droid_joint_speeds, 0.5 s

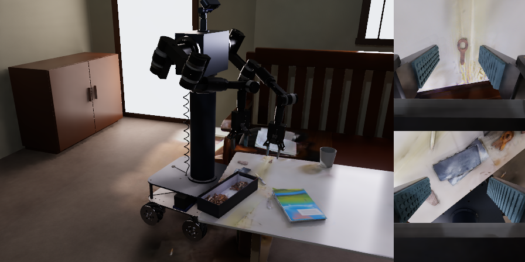R joints -24 65 -92 68 81 98, 356 -140 158, 0 0 -100, -50 -86 0, 76. L joints 27 116 -5 105 -74 -127, 474 87 49, -9 7 -99, -99 -5 9, 55. Torso joints 82. Base. Camera 1048 -1779 894, -47 81 -34, 86 50 0

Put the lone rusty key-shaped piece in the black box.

[0.00, 0.00, 0.00, 0.00, 0.00, 0.00, 0.08, 0.10, -0.52, -0.87, 0.17, 0.16, -0.39, 0.61, 0.000, 0.000, 0.000, 0.000]
